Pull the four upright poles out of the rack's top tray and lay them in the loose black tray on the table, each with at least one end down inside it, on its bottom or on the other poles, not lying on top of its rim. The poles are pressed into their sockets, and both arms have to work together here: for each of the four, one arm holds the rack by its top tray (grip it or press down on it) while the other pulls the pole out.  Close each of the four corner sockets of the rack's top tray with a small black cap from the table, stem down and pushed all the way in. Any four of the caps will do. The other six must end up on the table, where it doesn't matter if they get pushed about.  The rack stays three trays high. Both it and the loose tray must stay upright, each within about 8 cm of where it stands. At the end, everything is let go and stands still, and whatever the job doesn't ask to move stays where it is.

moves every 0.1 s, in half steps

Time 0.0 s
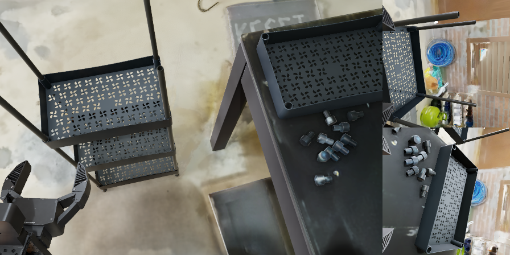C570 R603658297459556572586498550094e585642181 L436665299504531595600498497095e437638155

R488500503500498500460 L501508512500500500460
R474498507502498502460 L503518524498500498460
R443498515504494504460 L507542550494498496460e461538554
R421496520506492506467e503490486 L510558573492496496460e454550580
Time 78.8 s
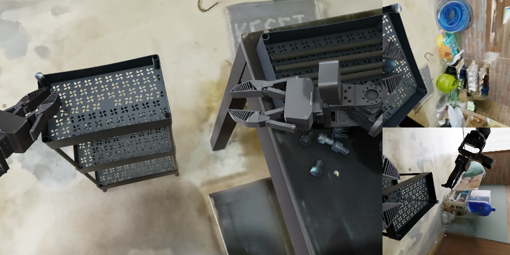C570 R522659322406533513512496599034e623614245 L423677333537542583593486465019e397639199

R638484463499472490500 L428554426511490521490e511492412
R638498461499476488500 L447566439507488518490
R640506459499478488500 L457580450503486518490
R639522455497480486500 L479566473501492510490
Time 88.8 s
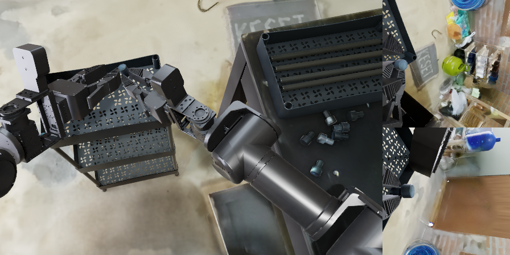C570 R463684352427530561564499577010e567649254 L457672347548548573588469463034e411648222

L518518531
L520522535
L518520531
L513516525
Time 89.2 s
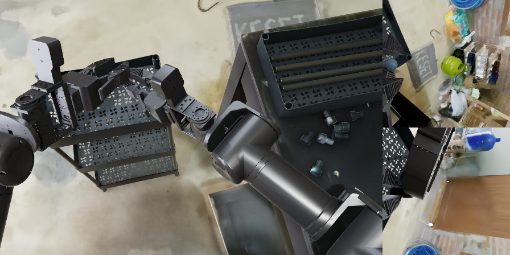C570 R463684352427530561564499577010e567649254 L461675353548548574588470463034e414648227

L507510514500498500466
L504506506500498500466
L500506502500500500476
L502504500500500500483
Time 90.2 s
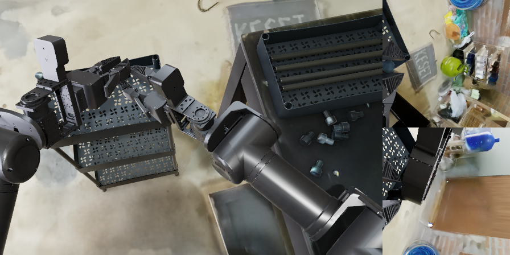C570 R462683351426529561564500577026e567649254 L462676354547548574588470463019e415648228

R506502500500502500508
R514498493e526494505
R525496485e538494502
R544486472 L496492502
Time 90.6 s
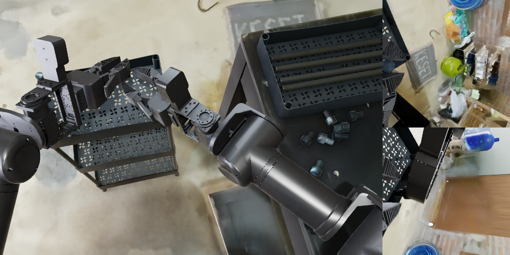C570 R465683350427529561564500577034e571649254 L462676354547548574588470463019e415648228

R556478457 L494482504
R581472440498508498500 L500472504
R592462431498514498500 L510464501504502500490
R598456427498520500500 L541464488508504500490
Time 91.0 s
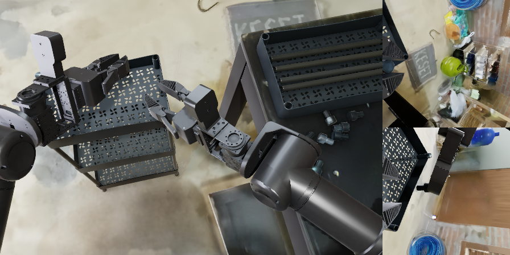C570 R482676337431531566569500572034e589648243 L463672354547548574588470464019e415648229

R602458427496524500500e575490406 L563470477510504501490
R606460432494530500500e562488399 L586490463512508503490
R610462436494536500500 L591504455516510507490
R613466440492540500500 L585526448515512513490
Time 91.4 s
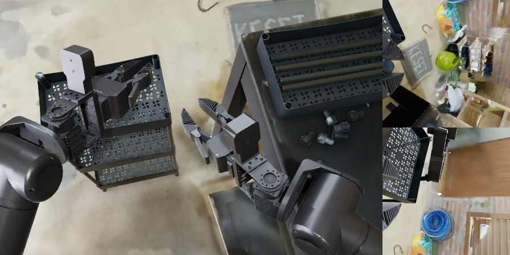C570 R503668324449534579584502554034e602645224 L477672348548543576588477458019e418651223

R617472442490544497500 L575540448513512515490
R621478448490548497500 L551562453513512519490
R623484453490550499500e505482398 L534576458515512523490
R626494459488552499500e491484399 L514586467509508521490
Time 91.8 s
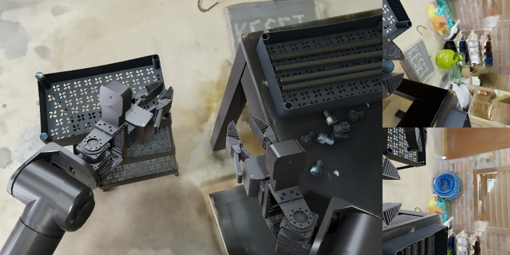C570 R528664314479540589598504521034e606640206 L486684340548541577586494450019e418652217

R630500463486554499500 L503584474505506518490
R630506467488552499500 L497560486503504510490
R632508471488552499500 L498542492
R617512476488548499500 L498520498
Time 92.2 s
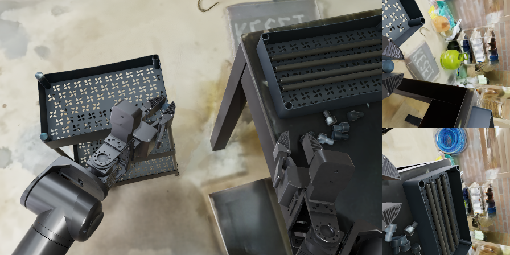C570 R553665307512549587599504484034e603638192 L486694338547543577585500448019e418653215

R603510482492542500500e466500456 L500506498
R571508488494528500500
R546506492496518498500
R524502497498508498500
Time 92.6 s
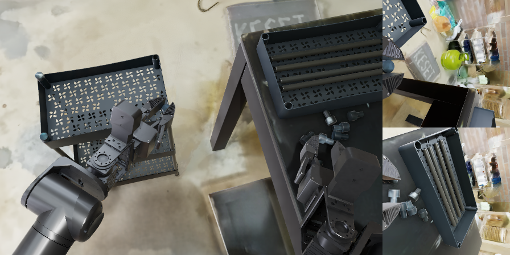C570 R565667305527552581594503467034e598638187 L486695338547543577585500448019e418653215

R510502499
R506502498
R504500500
R504500500
R504500500
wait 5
R502498500500492496500
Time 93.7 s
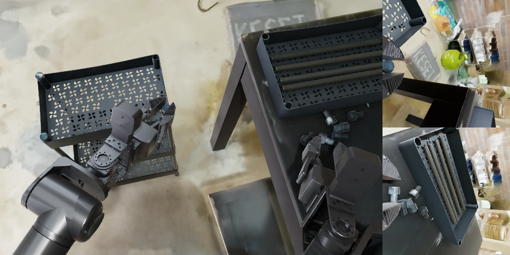C570 R566667305527552581594503466034e598638187 L486695338547543577585500448019e418653215

R502496498500484494500
R502492494497468488500
R502490494495456482500
R506484494495442474500
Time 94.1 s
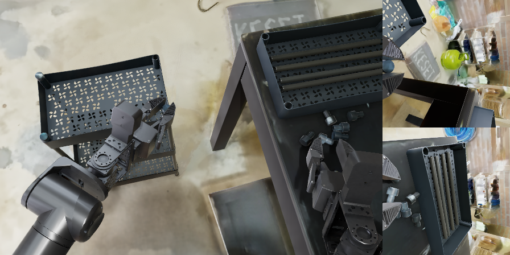C570 R566665305510552585599493493034e612625188 L486695338547543577585500448019e418653215

R505486490496434472500
R507486488494432470500
R509490488492432468500
R509490490494432468493
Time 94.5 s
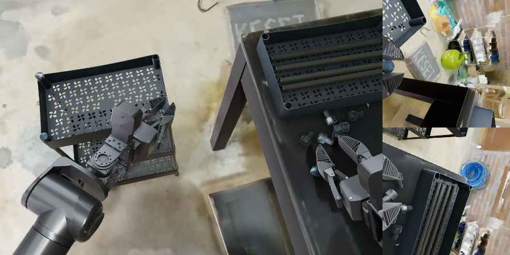C570 R566662303478556580587474542033e627601191 L486695338547543577585500448019e418653215

R511492491494434468493
R510496493492434468494
R508496494492434466500
R508498496494436466500
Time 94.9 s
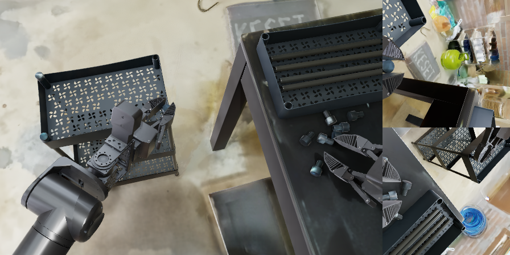C570 R566661301458568560549461578027e631588196 L486695338547543577585500448019e418653215

R506500496494436466500
R504504496492436466500
R504504498492436464500
R502506500492436464500
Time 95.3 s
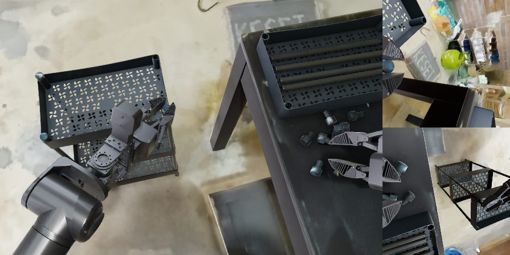C570 R566662300455583534497461592027e634584208 L486695338547543577585500448019e418653215

R502506500492436464500
R500510502492438462500
R500512504492438462500
R496514502492436464500
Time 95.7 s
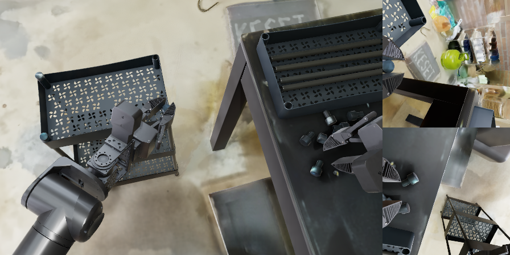C570 R566664299467594512452472583027e635584224 L486695338547543577585500448019e418653215

R498514504492438464500
R498512506494446466500
R496512508496452472500
R496510504497466482500
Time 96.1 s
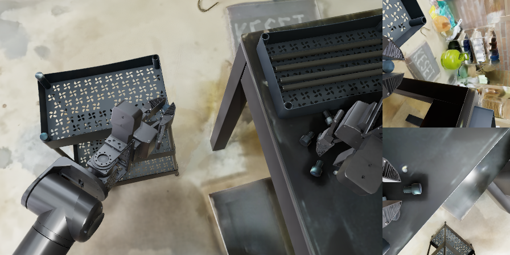C570 R566667299489599498418492557027e632585242 L486695338547543577585500448019e418653215

R498506502497478488500
R500504500498490494500
hold
hold
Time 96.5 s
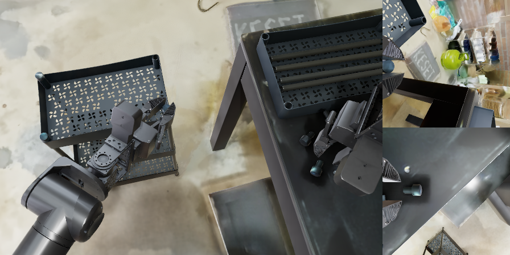C570 R566668299494600496413497549027e631585247 L486695338547543577585500448019e418653215

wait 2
R500512500 L500510498
R500526500 L498520496502500498490
R498540496 L496534496
R498548494 L496542496
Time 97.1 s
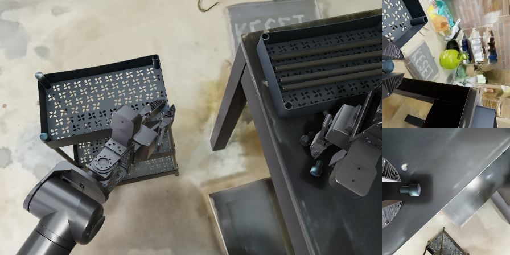C570 R566672300494600497413496549027e630585248 L486697337548541578585500447019e418653215

R498542494 L498534500
R500534494 L498530500
R500520496498502500473 L498520500
R500510496498502500473 L500512500
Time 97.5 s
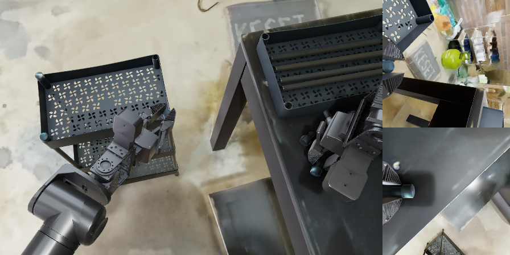C570 R566679299494600497413497550015e629587249 L486701337548541577585500447019e420653215

R498504498500500500482 L498506502
R498502498500500500491 L498506502
R498502496500500500491 L498506502
R500502496500500500491 L498506502
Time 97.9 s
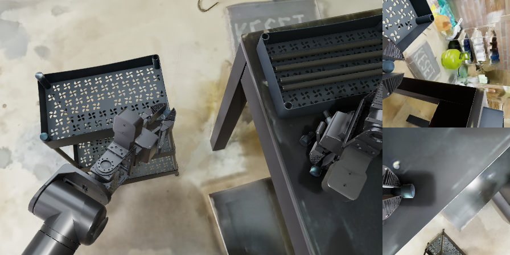C570 R565679299494600497413497550010e629587249 L486701337548541578585500447019e420653215

R500502496 L498504500
R500502496 L498504500
R500502496 L498504500
L498504500
L498504500
L498504498
L498504498
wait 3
R500490498 L498502498498500500517
R500476498 L498500498498500500517
R497448514502504502491 L498498500500500502514
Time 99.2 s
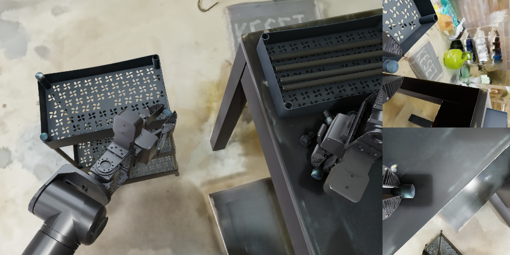C570 R565676298494600495414498550010e630586249 L486703337547543577585499448031e420653215

R495428528504506504491 L502488504502500500506
R479424557507512510491 L502480500
R464428578509520515491 L502472498
R449440593511526519491 L500454494
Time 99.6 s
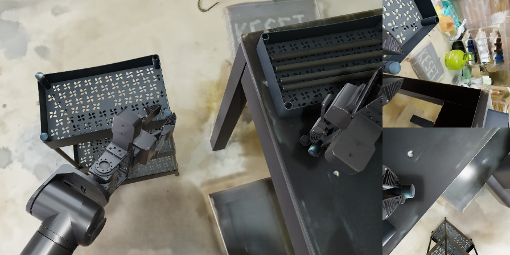C570 R560664308486599499420489559010e629584251 L485702336547544577585500448034e419653214

R439452597509528523491 L497444488
R431468594505532526491 L488440495502500494500
R427476592504534528491 L484442501500498492500
R419486584502534530491 L467434514497496490500
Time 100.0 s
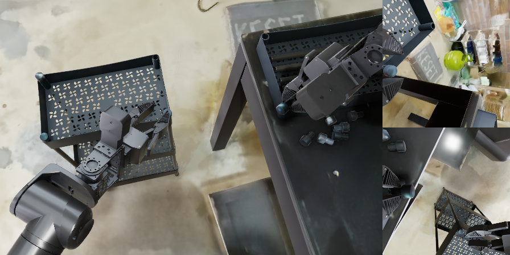C570 R545658325467594506440474576010e624583260 L481695334547545576586495449034e415651212

R414494577500536532491 L457428522493496486500
R410506569496538534491 L440418535493494484500
R406510563496538534491 L434414538491492483500
R403516555496536536491 L434416540491492483500
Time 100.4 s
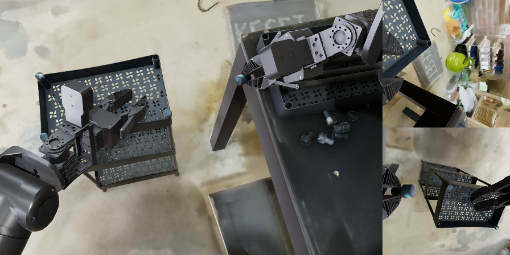C570 R526660339447583516471464589010e617586269 L468684339548547574587480455034e410649215

R399520547494536538491e464548534 L438418541493492486500
R402528541492538540491e462558530 L448432533493492488500
R396528534492538542491 L456442530495492488500
R398534529492536540491 L471458520496494492500
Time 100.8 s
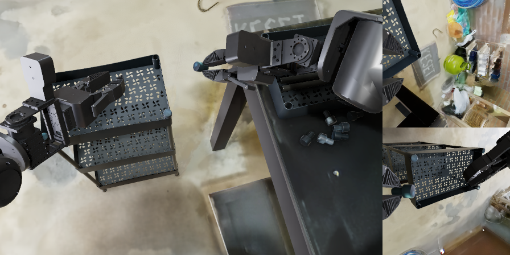C570 R508665346433569527503465594010e610595275 L459674344549548573587470461034e408647219

R397534522492536540491 L481472515498496494500
R397538518490536540491 L496482508
R395540514490534540491 L500488506
R397542512492534540491 L506490502e510504503
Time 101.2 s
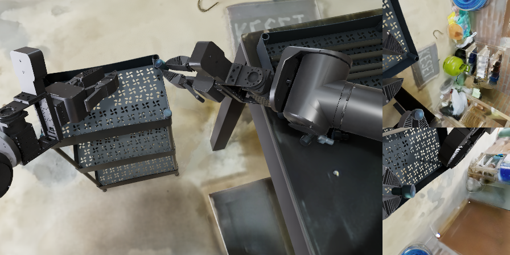C570 R486673350425550542536477591010e599611278 L456672345548549573587468464034e408646221

R399544511492536540491 L506488502e510504503
R409542507492532536491 L506488502
R420538506492526532491 L506486502
R443526509495520524491 L506488502
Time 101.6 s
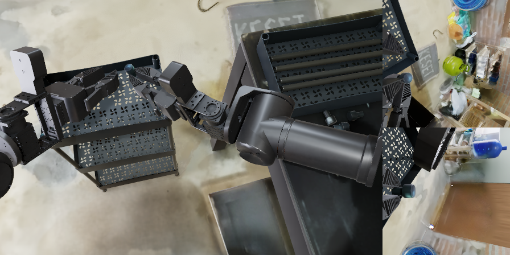C570 R467681350425533557558494581010e582628276 L456672346548548573587467464034e409647221

R462518508495516516491 L504490502
R485506511498510508491 L502494500
R494498508 L502496500
R501492510
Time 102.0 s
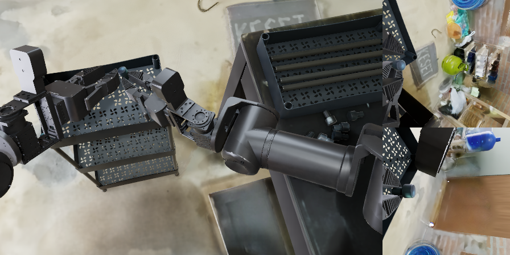C570 R463685350427530561564500577010e575633274 L457671346549548573587468463034e409647221

R500492506
R500492506
R500492506
R500492506
R500494504
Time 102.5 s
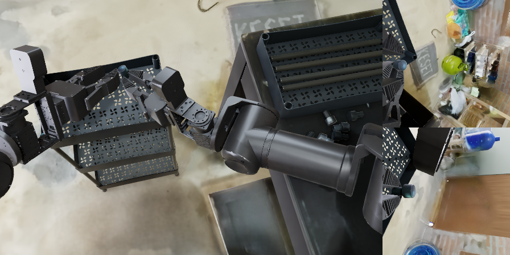C570 R463684351427529561564500577010e575633274 L457671346549548573587468463034e409647221

R500496502
hold
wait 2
L505506510500500502500
L511512521
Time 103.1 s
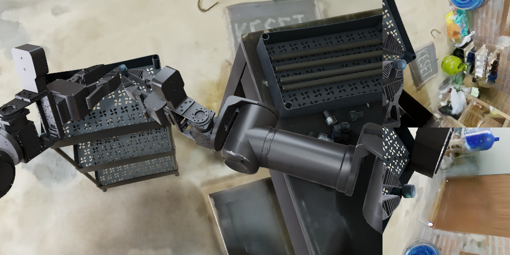C570 R463684351427529562564500577010e575633274 L457671346548548573587469463034e409647221

L516522529498500502500
L518528533
L518524529
L513522523
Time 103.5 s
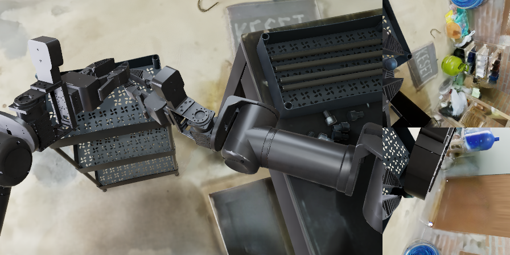C570 R462684351427529562564500577010e575633274 L461674353548548573588469463034e413647227

L505516514498498502466
L502512506498498502466
L498508502498500500476
L502508500498502498482
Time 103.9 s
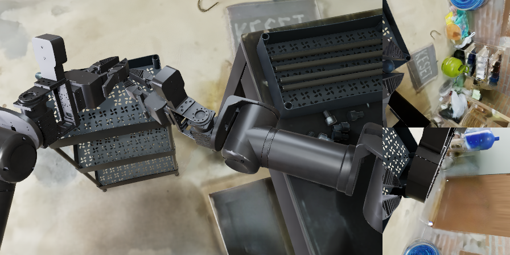C570 R463684351427529562565500576010e575633274 L462675354547549574588470463019e414648229

L502508500498500500482
L500508500500500500482
L500506498
L500506498
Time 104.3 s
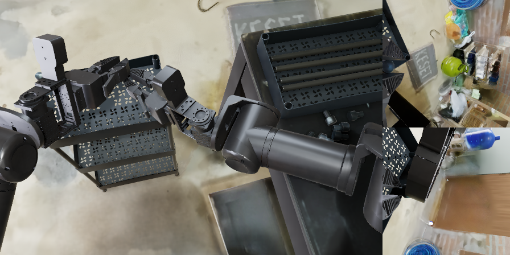C570 R463684351427529562565500576010e575633274 L462675354547548574588470463019e414648229

R496498498 L498504498
R496498498 L498504498
L500504498
L500504498
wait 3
R498498500500500500521
R500498498500500500521
R500498498500500500518
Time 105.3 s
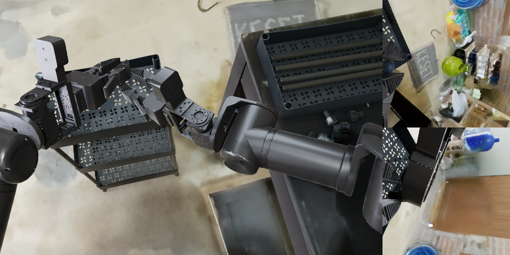C570 R462684350426529561564500577026e575633274 L462676354548549573588470463019e414648228

R510500505500502500507 L498498502
R518498501
R526494493
R541486476 L496488504
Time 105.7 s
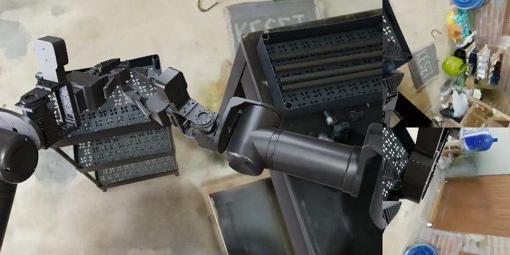C570 R465681349426528562564500577029e580632273 L462677354547549573588470463019e414648229

R556486459 L494476508
R579482446 L499466522504496502490
R591474441498500496500 L504464534506494504490
R602462457 L529474556510490507490
